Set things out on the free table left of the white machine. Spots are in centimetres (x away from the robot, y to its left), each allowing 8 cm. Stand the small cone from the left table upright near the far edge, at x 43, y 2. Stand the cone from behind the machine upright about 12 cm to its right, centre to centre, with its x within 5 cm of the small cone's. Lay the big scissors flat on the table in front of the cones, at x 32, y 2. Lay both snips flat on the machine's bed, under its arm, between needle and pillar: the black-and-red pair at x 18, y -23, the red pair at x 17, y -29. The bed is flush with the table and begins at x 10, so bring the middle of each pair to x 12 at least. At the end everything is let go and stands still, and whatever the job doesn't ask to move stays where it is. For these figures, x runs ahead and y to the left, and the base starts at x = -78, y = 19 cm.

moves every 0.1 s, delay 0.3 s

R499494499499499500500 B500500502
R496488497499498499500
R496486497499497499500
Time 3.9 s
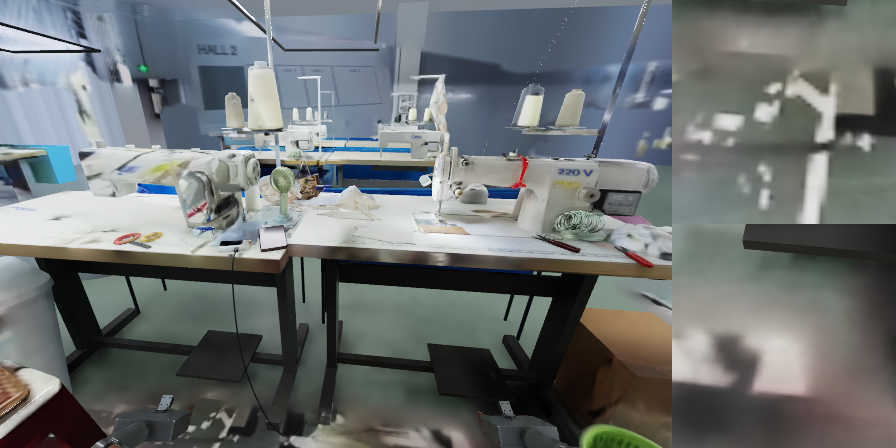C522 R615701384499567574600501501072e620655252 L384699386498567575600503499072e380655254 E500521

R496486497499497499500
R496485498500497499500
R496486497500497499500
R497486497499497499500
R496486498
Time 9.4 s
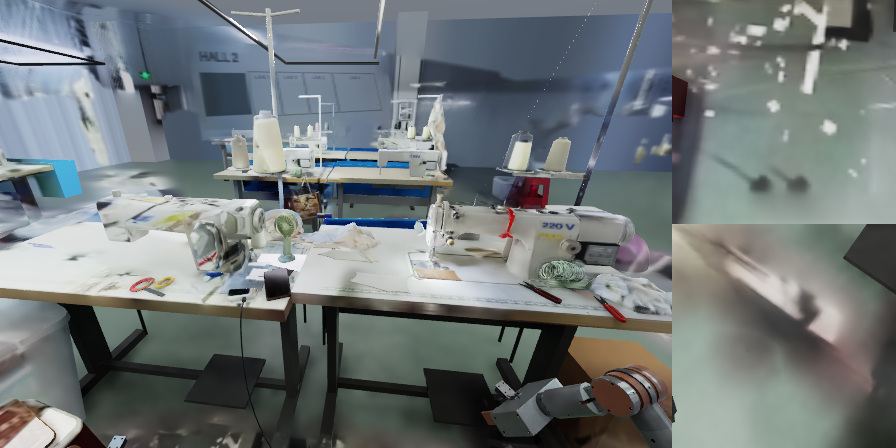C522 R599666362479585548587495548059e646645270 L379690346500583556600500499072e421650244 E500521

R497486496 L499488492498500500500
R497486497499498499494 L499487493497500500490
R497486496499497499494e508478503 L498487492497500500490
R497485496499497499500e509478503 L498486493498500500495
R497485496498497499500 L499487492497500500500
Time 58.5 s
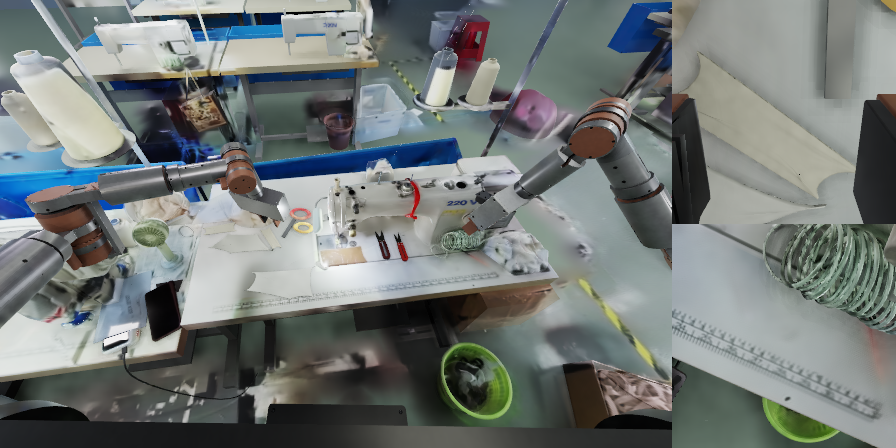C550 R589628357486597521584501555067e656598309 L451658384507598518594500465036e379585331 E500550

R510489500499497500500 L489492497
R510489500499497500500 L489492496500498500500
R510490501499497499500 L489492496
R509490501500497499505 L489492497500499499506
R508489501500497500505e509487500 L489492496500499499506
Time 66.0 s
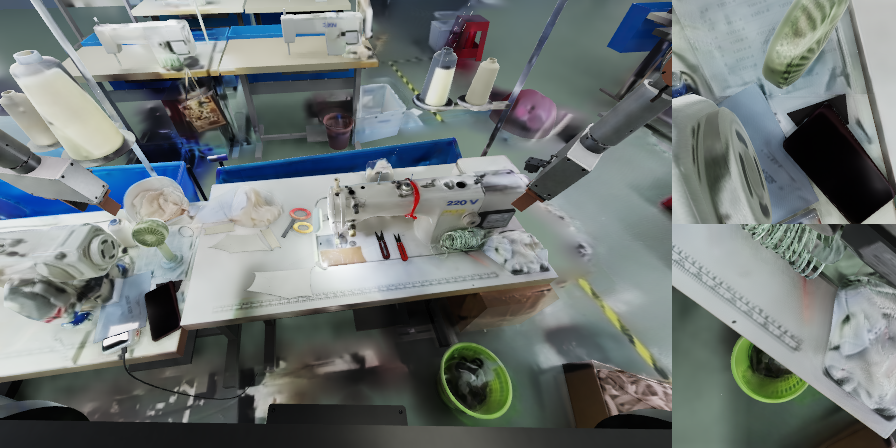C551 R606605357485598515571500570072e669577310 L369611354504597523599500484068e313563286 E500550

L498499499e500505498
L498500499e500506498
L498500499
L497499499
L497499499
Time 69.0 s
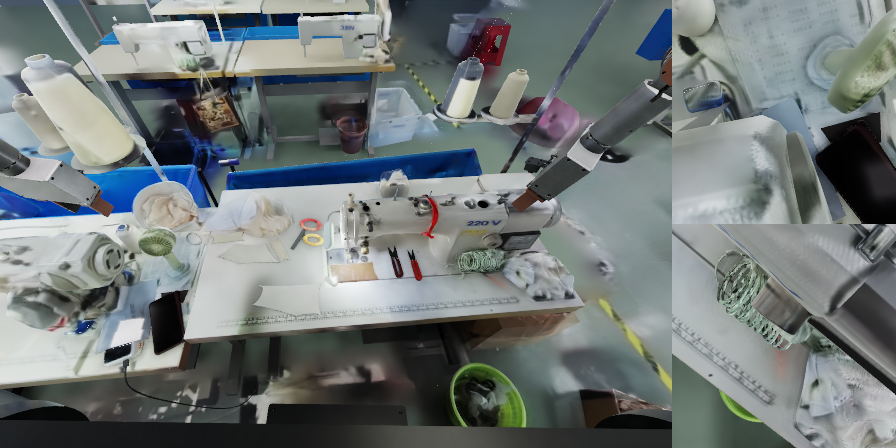C551 R605609356485598515571500571072e669580310 L366614350503597524599500486068e312568280 E500550

B519500510
B519501509
B519501509
B519501510
B519500510
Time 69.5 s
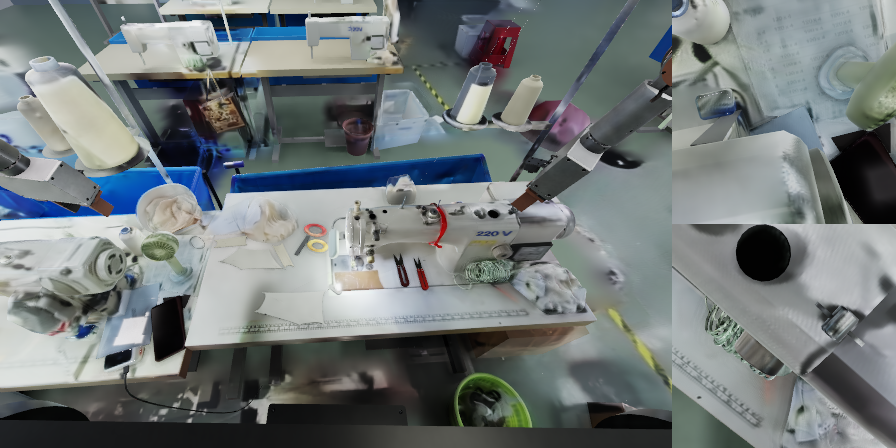C551 R606609357485598515571500570072e669580310 L366614352503597524599500485068e312567283 E500550

B519500510
B519500509
B520500509
B520500509
B520500509
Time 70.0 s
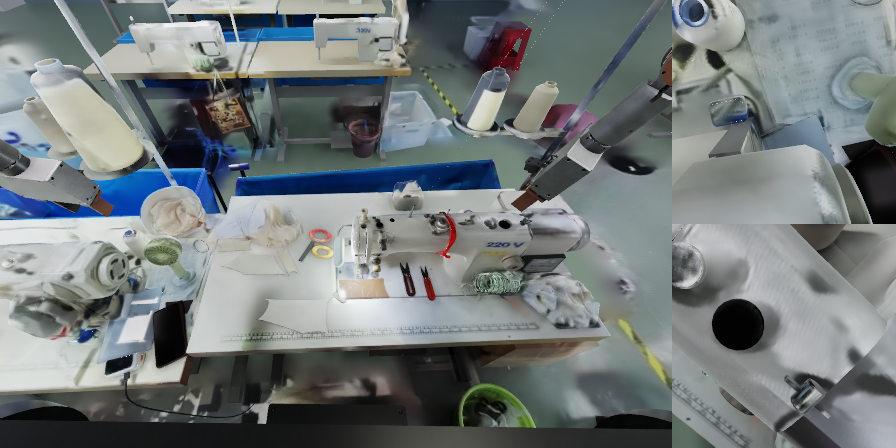C551 R605607359485598514570500571072e669578313 L365612352503597524599500486068e312566282 E500550

B519500510
B519500510
B519500510
B519500510
B519500509
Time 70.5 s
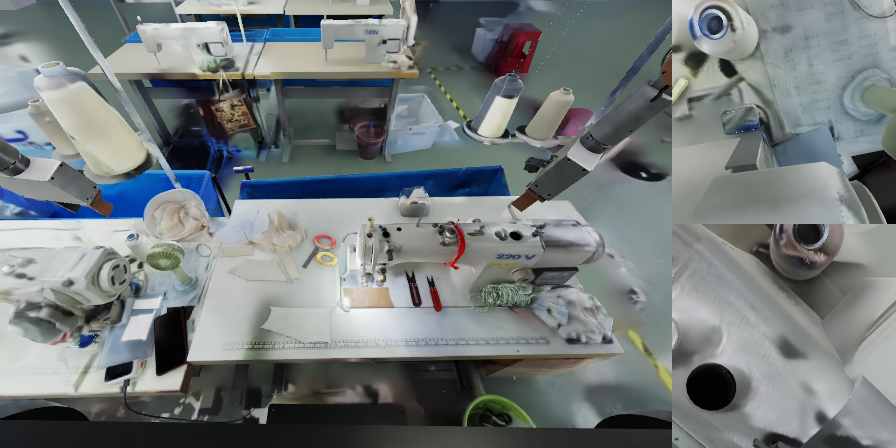C551 R602607358485598515571500571072e666579312 L363612352503597524599500486068e309566282 E500550

B519500509
B519500509
B519500509
B519500510
B514500507
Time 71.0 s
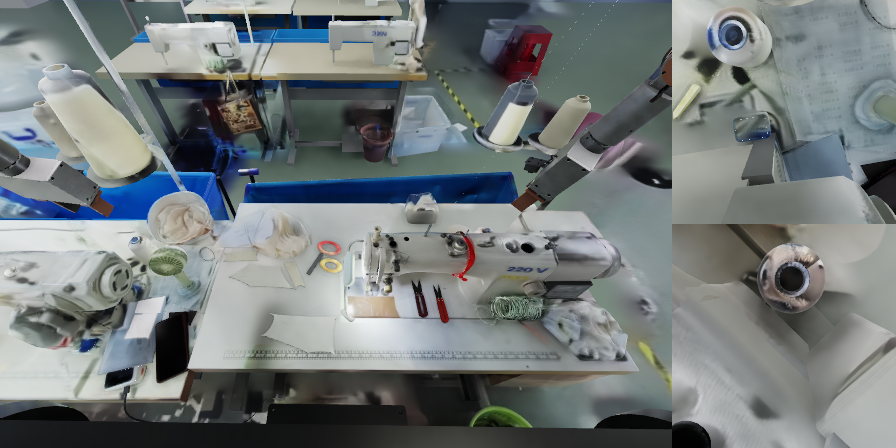C551 R605608358485598515571500570072e668579310 L365613354503597524599500485068e311566284 E500550

B510499505
B505499503
hold
hold
hold
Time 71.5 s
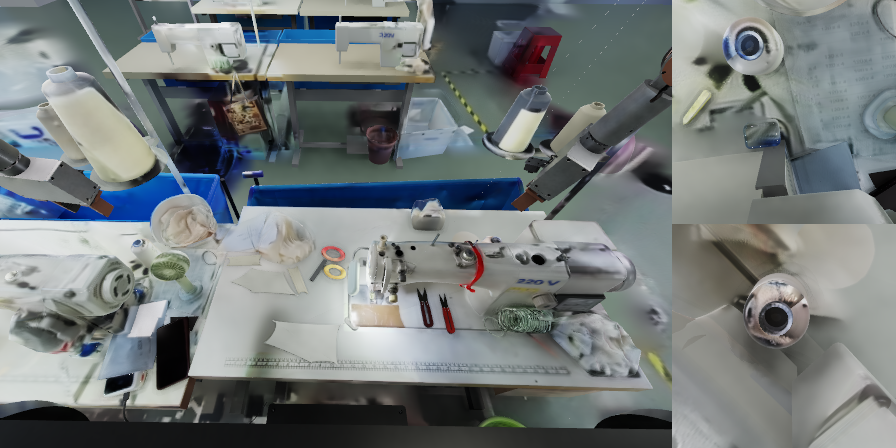C551 R605607356485598515571500570072e668579309 L365613352503597524599500485068e311566283 E500550

hold
L498506501501500499500
L497512502
L496514500501500500500
L497514501
R499500500 L497514501502500500500
L496514501
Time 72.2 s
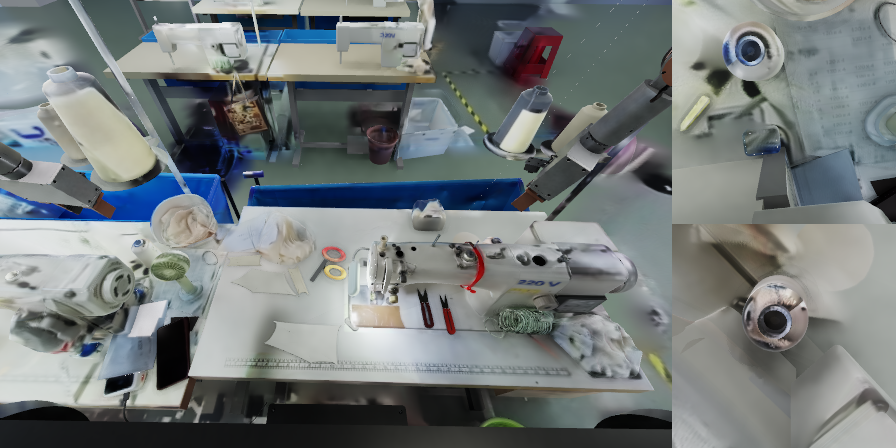C551 R605607356485598515572500570072e668579309 L365616353505596526599499485068e310566281 E500550

L496514500501500500500
L497513501
R500506500499502498500 L496513502501501500500
R500512499498503497500 L497514502
R498514499497503498500 L496514501
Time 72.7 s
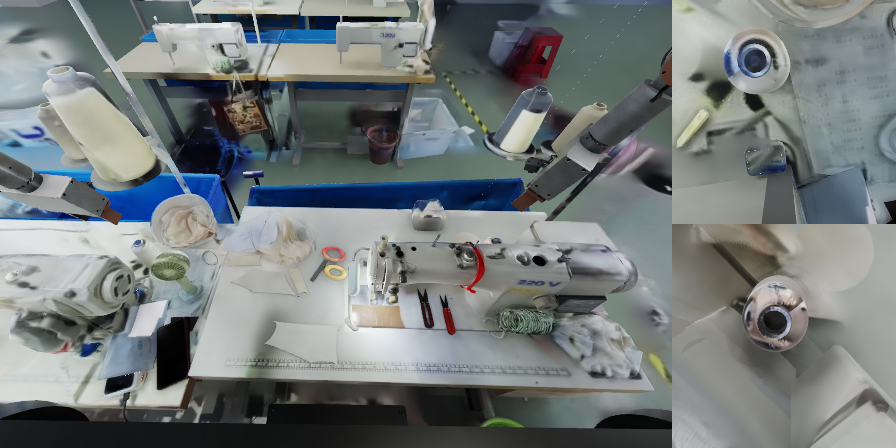C551 R605607356485598515572500570072e668579309 L363623354505596528599499484068e308565277 E500550

R499514499497504498500 L497514502501500500500
R499515499497503498500 L497514502
R499514499497503498500 L497514502
R498513499497503498500 L497513502501501500500
R498514499498503498500 L497513503
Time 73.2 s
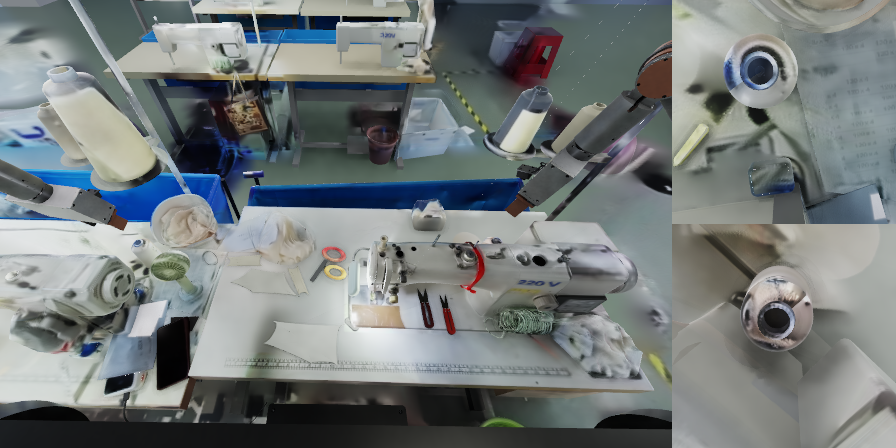C551 R605614356490599511576500565072e666582310 L362630356506595531598499483068e308565275 E500550

R499514499498503498500 L497513504499500500500
R499513499497503498500 L499512505e503509506
R499512499497503498500 L499510505
R499510499498502498500 L499510504499500500500
R499509500 L499509504
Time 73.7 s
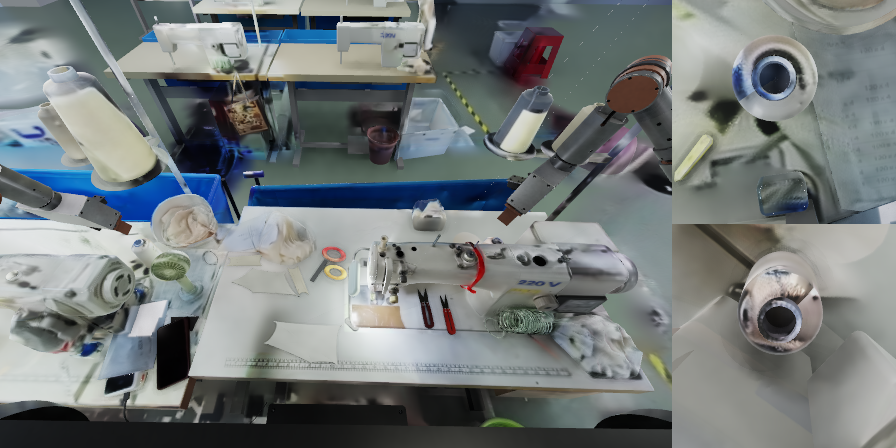C551 R604621356494600507580501560072e663585310 L360637358506595531598500483068e308566274 E500550

R499509500499502499500 L500508503
R500508499498502499500 L499507503499500500500
R499507499498501499500 L499506502
R499506499 L500505503
R499506499499501499500 L500505502
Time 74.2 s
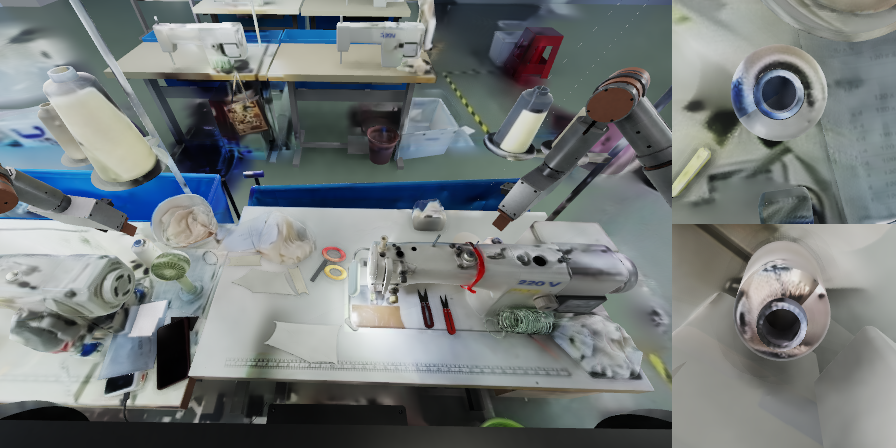C551 R604626355497600504582500557072e661587311 L360641360506595530598499483068e309568276 E500550

R500505500 L499505502
R499505500499501500500 L499505502
R500504500 L500504502499500500500
R500504499499501499500 L500503501
R500504499 L500503501
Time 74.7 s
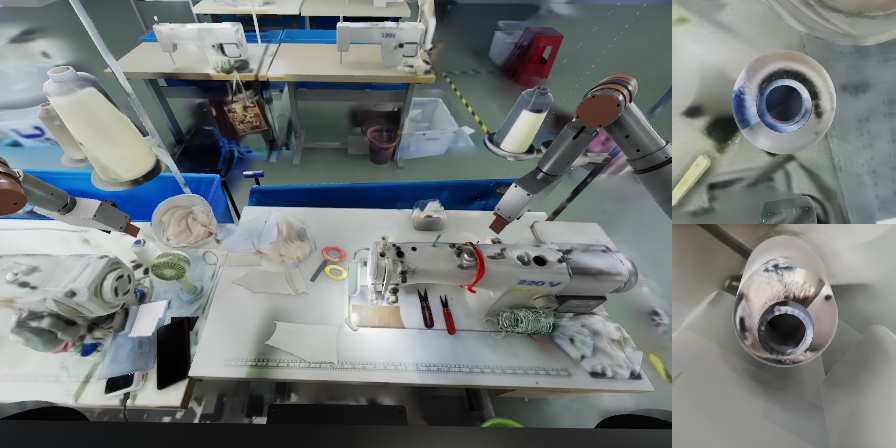C551 R604629355498600502583500556072e660588311 L359644361506595530598499483068e309570277 E500550

R499503500 L500503501
R499502500 L500502501
R499502500 L500502501
R500503500499501500500 L500503501
R500503500 L500503501
